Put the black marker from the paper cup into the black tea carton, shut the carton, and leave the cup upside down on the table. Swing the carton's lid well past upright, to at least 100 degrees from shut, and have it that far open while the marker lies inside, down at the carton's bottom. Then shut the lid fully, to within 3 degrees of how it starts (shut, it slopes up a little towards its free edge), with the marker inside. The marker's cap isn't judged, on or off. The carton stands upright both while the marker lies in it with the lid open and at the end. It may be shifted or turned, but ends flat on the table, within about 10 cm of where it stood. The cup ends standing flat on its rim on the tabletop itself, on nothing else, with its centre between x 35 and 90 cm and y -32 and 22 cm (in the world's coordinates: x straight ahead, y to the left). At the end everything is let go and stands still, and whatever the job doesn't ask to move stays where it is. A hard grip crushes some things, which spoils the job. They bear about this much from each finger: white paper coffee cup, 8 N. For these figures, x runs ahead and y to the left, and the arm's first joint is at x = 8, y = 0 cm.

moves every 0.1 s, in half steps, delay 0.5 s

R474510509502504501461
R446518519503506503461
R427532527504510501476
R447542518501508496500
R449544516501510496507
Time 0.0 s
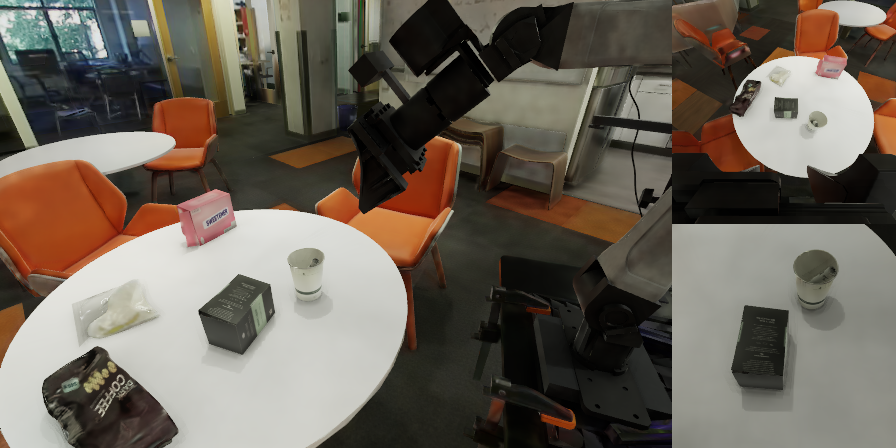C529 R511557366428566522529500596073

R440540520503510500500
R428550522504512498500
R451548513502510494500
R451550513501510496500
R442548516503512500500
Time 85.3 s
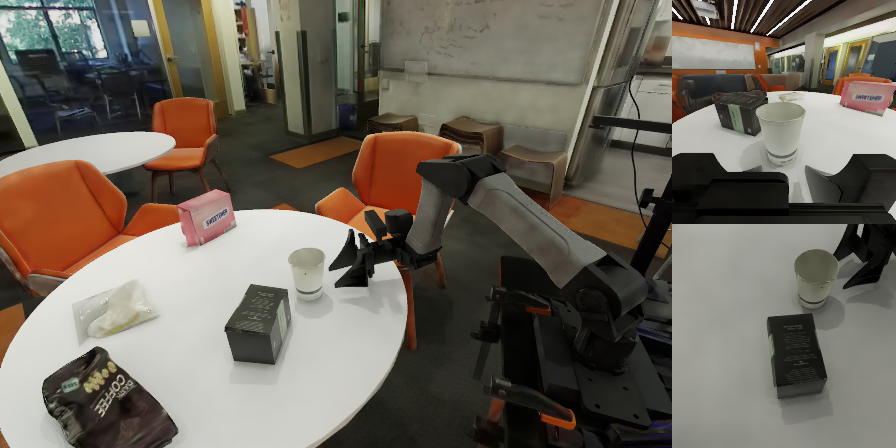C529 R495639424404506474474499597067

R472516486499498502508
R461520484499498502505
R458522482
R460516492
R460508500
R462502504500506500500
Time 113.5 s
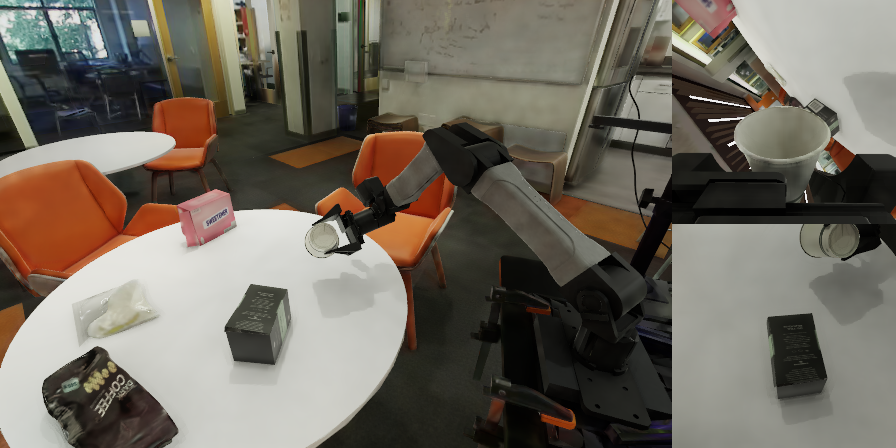C529 R487605422409520462539572443069

R504492520479522460500
R504498520477522459500
R506504518476522458500
R505510515480518465500
R503506515490514472500
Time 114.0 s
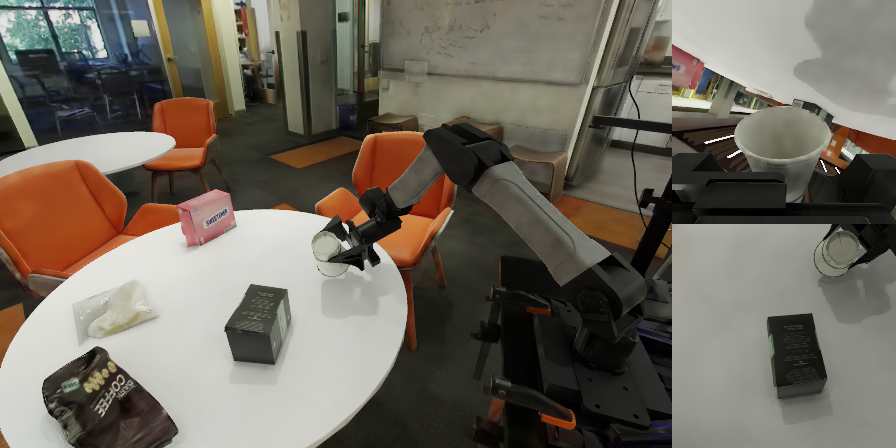C529 R488611422413533463548539421069

R501500517496512480500
R500498516496510483500
R499498513495508485500
R499498513495508485500
R497492513499506492500
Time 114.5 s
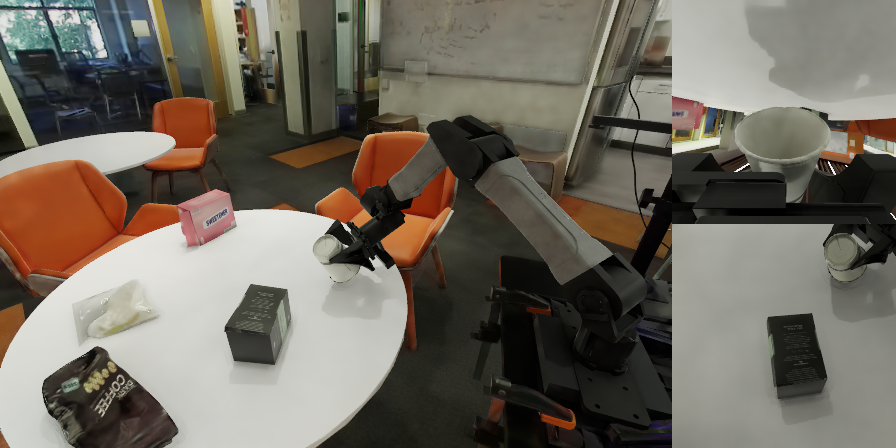C529 R489615423420548465546512412069

R495490515502504494500
R495488512
R495486512
R496486510
R496486510
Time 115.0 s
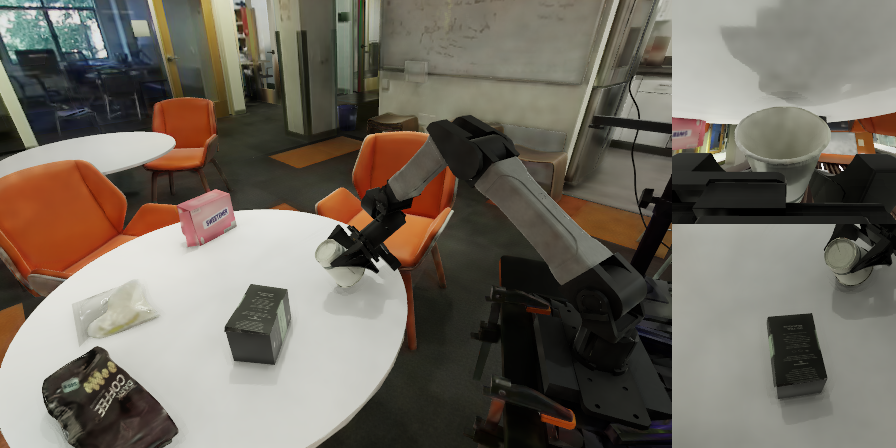C529 R490618423423554465543502410069

R496486510
R496488507
R497490503
R499490502
R499492502
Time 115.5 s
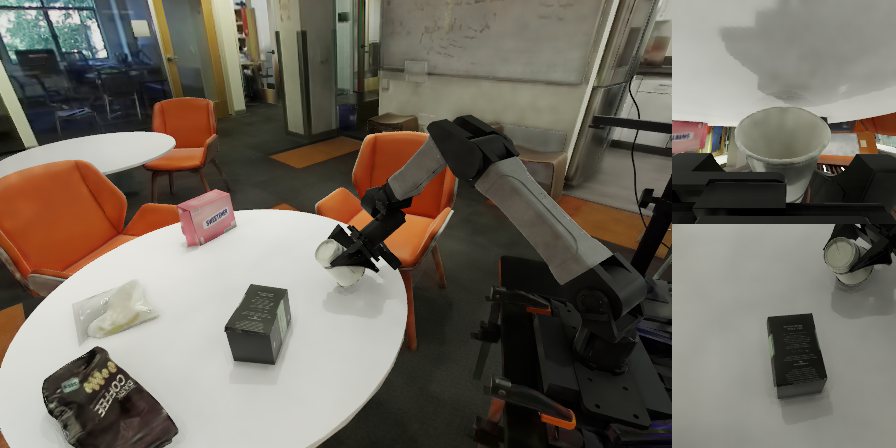C529 R489618424424555466542501409069

R500492500
R500496500
hold
hold
hold
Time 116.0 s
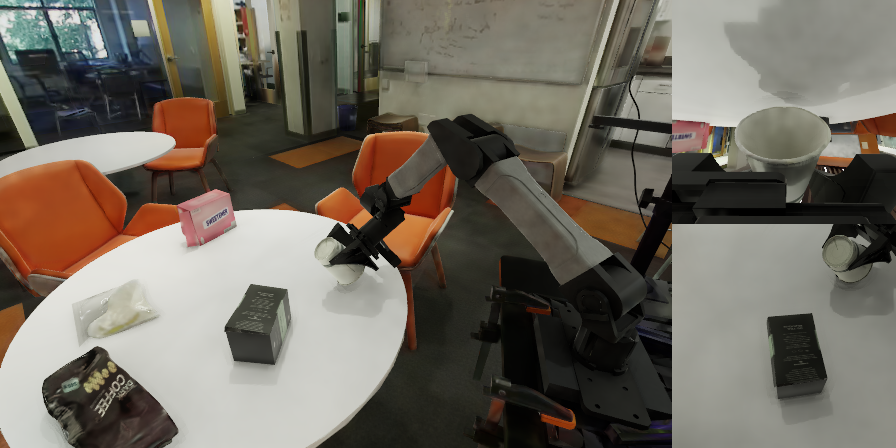C529 R489618425424556467541502409069

R501514498499500502500
R504524498
R504528498
R507536495
R510542495494500500500
R512546495494500500500
R514548493492500501500
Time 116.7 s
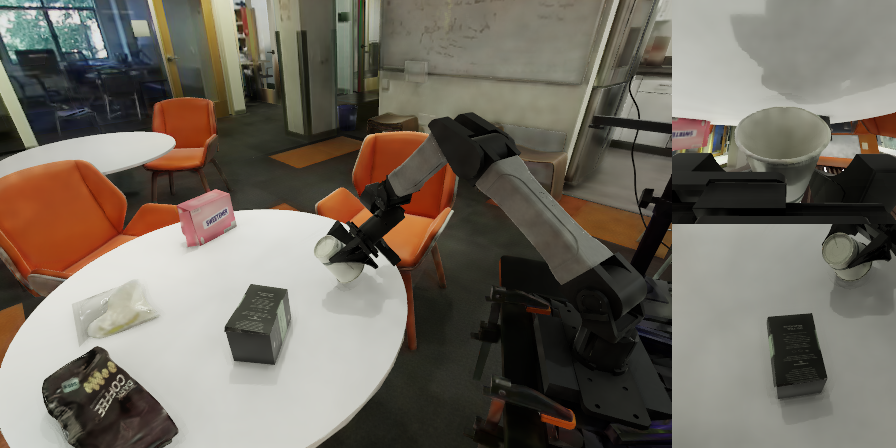C529 R489616425424556467541503409069

R517554493490500499500
R519558493490500499500
R521564494490500499500
R519560493490500499500
R518556492491500498500
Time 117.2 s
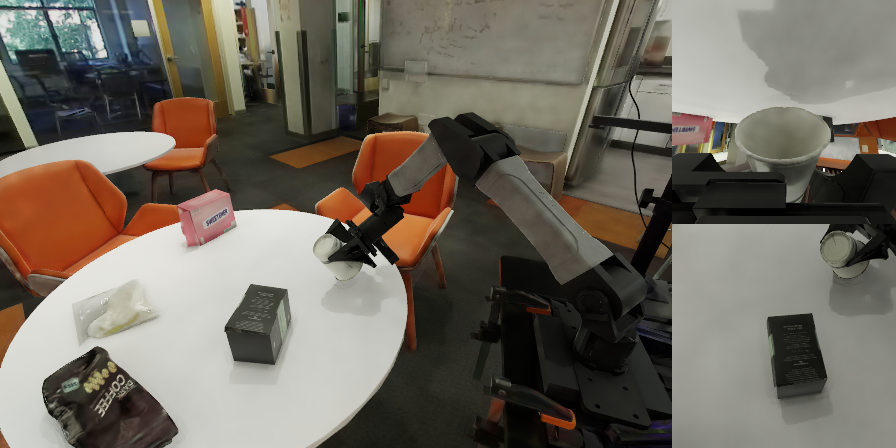C529 R488616426423555469541507409069

R515548489491500498500
R515548489491498498500
R515548489491498498500
R515548489491500498500
R512540492493500499500
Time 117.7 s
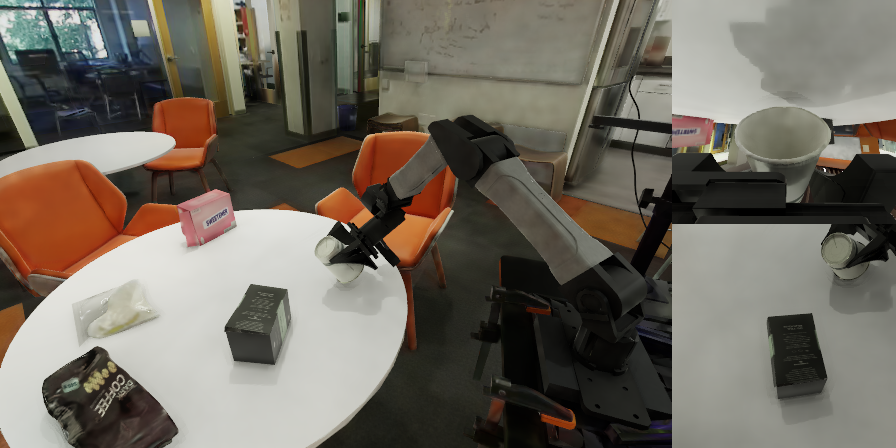C529 R489618427423555469541506409069

R508524494
R505518494
R504518493
R502518494
R502518494
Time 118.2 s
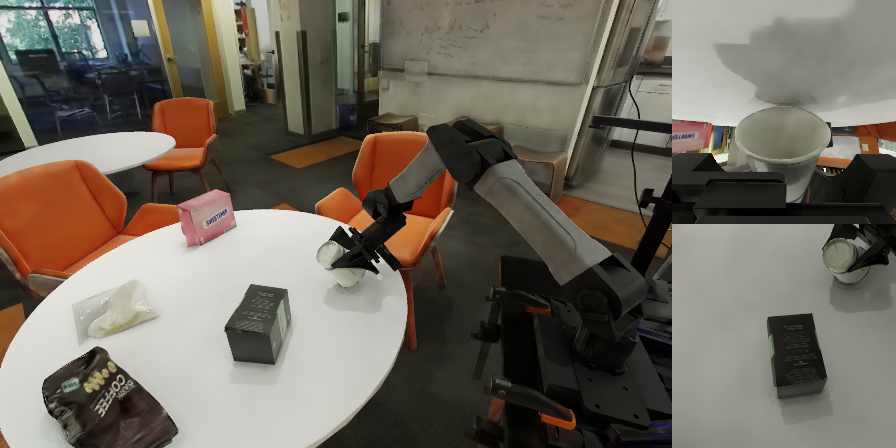C529 R490621426423555468541505409069

R504518495497500495500
R504518495497500495500
R504518495498500493500
R503518497498502493500
R513518503498502493500
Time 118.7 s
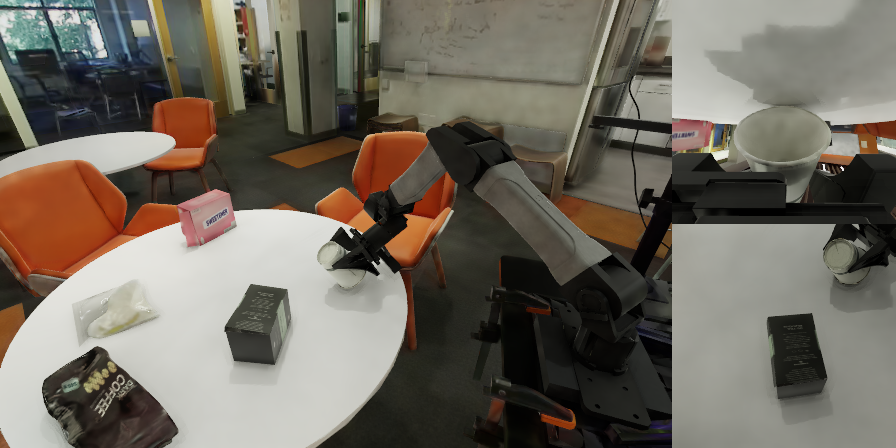C529 R490621426422553467541505409069

R523518507498502493500
R532516512500502494500
R537516516500502494500
R537518519501502493500
R534520519504502493500
R532520518505500494500
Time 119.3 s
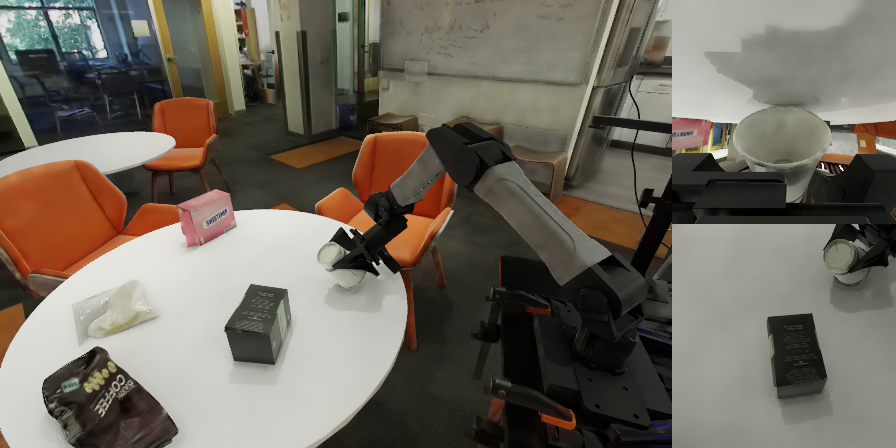C529 R491621426421552466542505409069

R532520518507500492500
R530520518508498494500
R524518515510498495500
R518514513510498495500
R508510509510498495500
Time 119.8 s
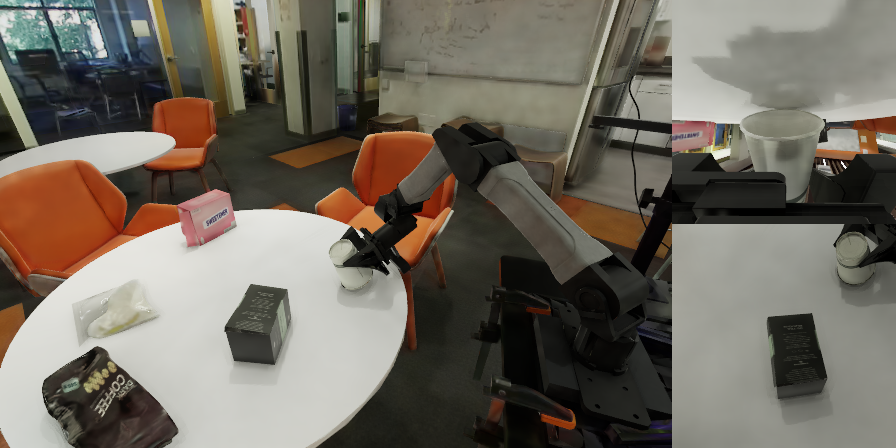C529 R497622428421550466541502409069

R506502511511498496500
R509504513511498496500
R515504516510498495500
R517506517510498495500
R516506519511500496500
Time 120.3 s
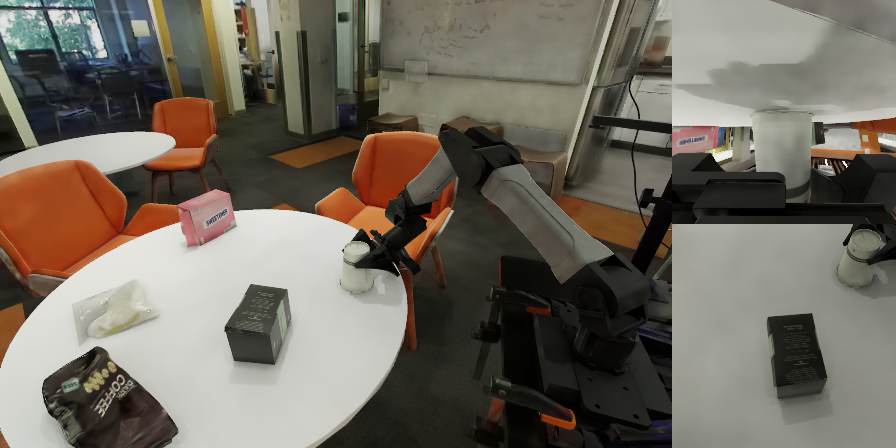C529 R503625430421551466540500408069

R511504520511500496500
R511504518510500495500
R510506519510502495500
R508504518510502495500
R510504516510502495500
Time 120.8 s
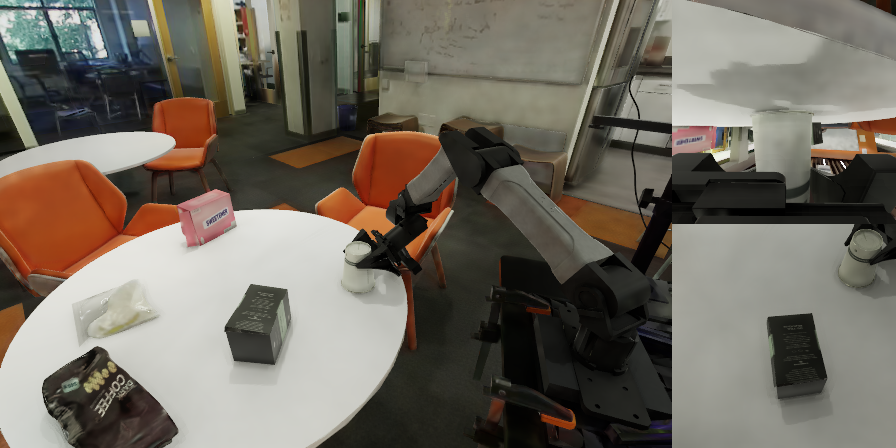C529 R504625430421551465541500409069

R510504516508502494500
R510504516507502495500
R508506515507502495506
R508504515508502494506
R508504515508502497500
R497480513506500505500
R488468505505498510500
R486468504502498510500
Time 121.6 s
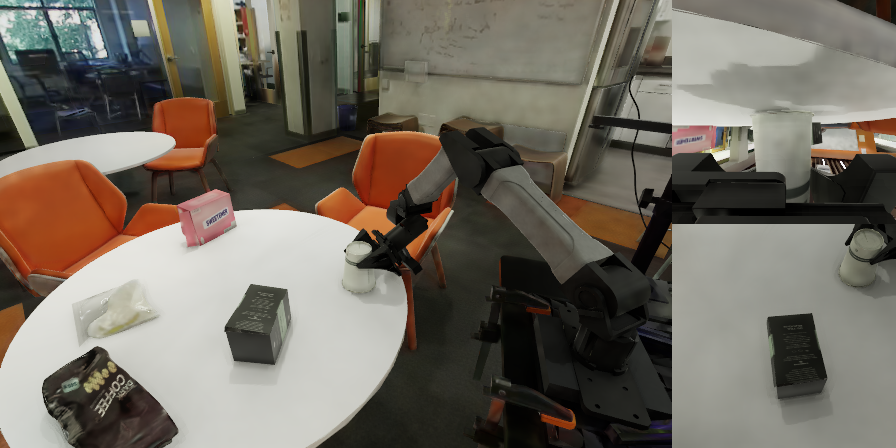C529 R505625430422551465541500409070

R486468504502498510500
R486470504502498510500
R491462513503500508500
R497456521506502508500
R502452523506500505500
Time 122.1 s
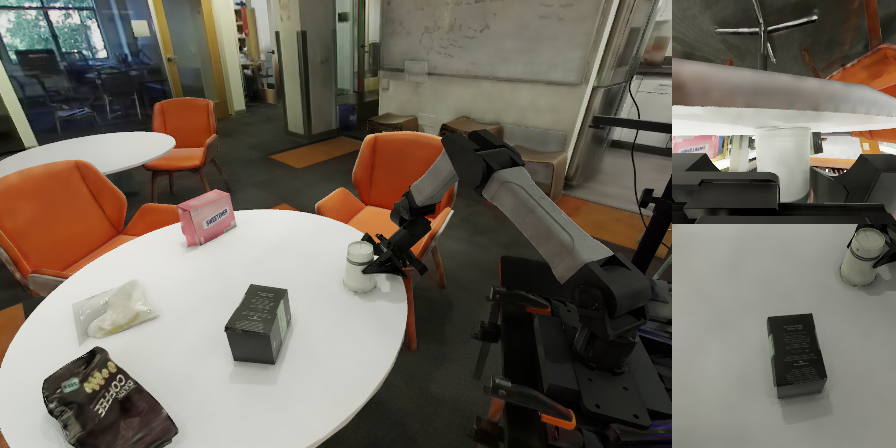C529 R508630432425557467540500408074

R504446520506500502500
R515432532510502504500
R527422542512504505500
R544410538509502502500
R554404526506498502500
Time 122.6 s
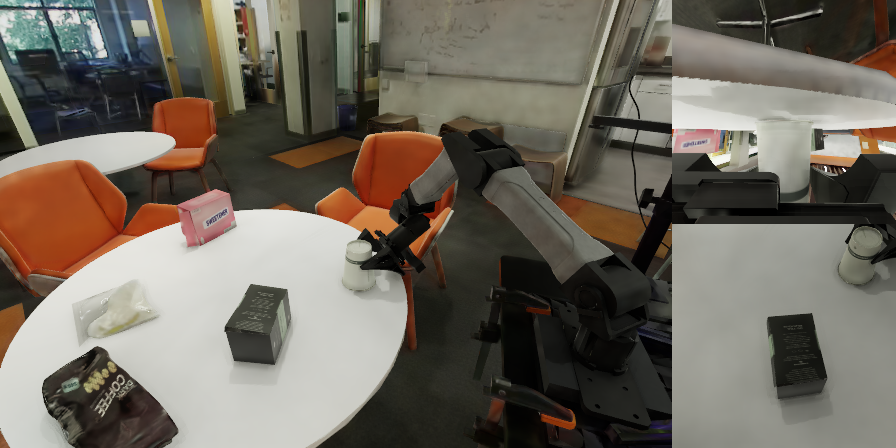C529 R507627433423555467540502409074

R538428517510498504500
R518456516515496505500
R503474508511498502500
R502482504507498501500
R502486501
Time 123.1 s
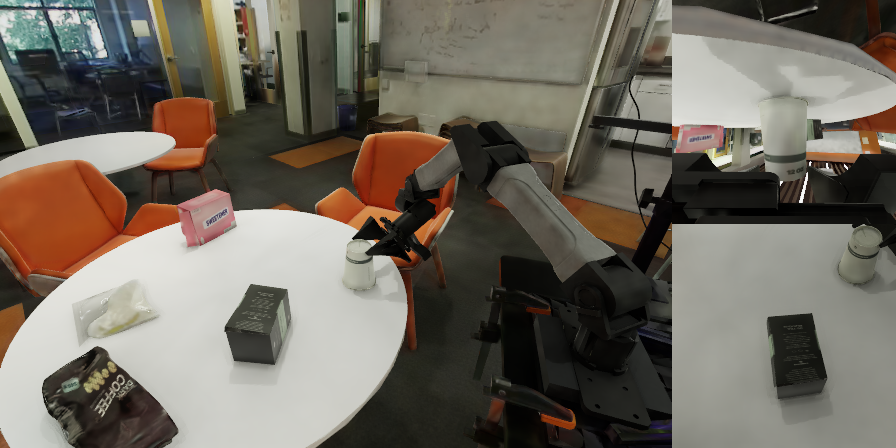C529 R513615436424554465540496408074

R502486501
R502486504
R502488504
R502492501
R502496501
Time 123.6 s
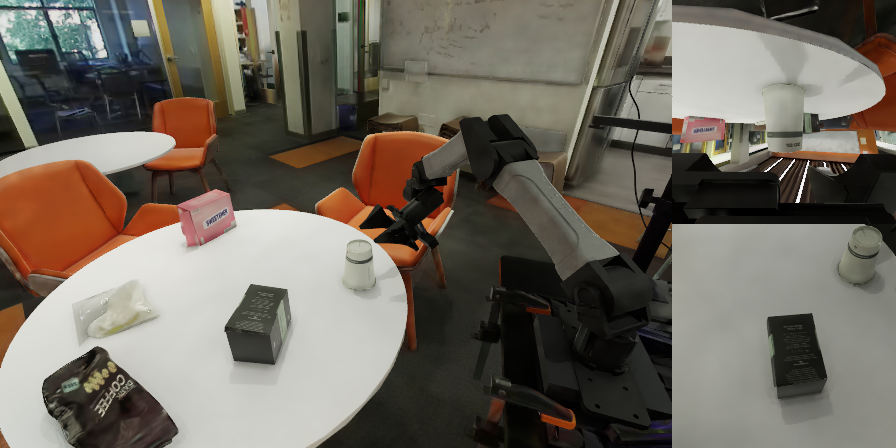C529 R515611438423554466541501409074

hold
R503504500
R503506500
R501504498
R501504498
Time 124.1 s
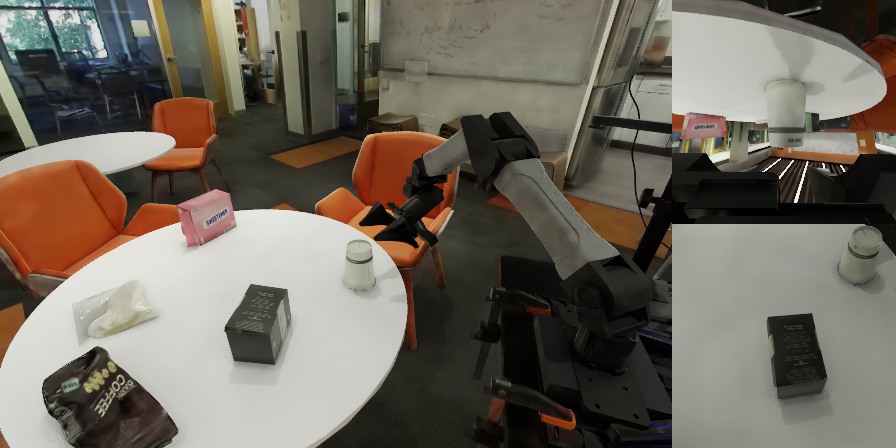C529 R515609438423554467541503409074

hold
hold
hold
hold
hold
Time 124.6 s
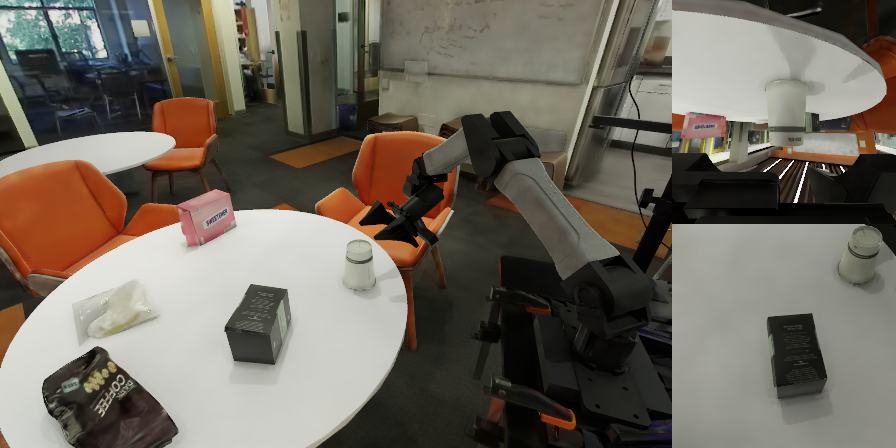C529 R515609438423554467541503409074

hold
hold
hold
hold
hold
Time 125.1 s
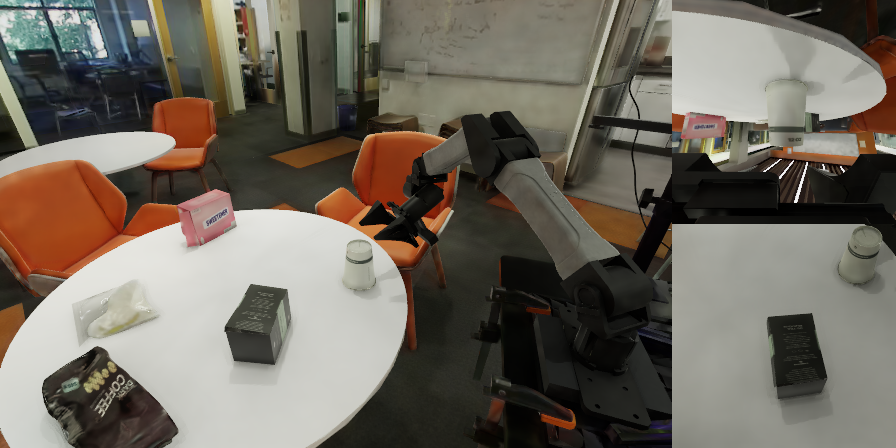C529 R515609438423554467541503409074

hold
hold
hold
hold
hold
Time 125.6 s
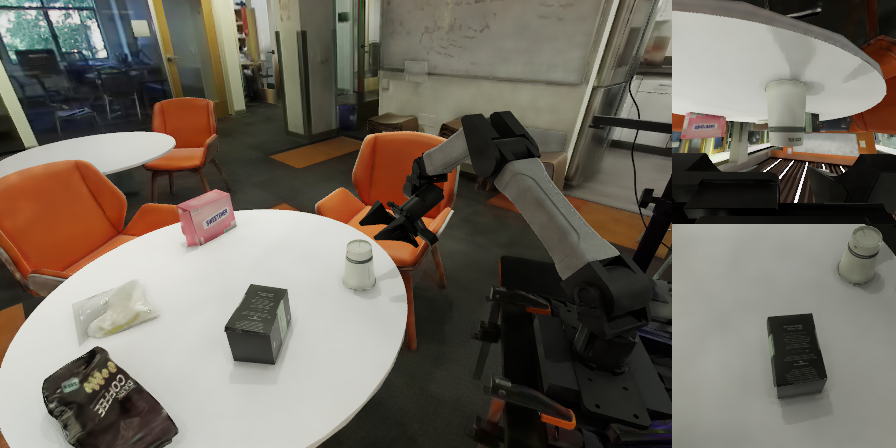C529 R515609438423554467541503409074

done
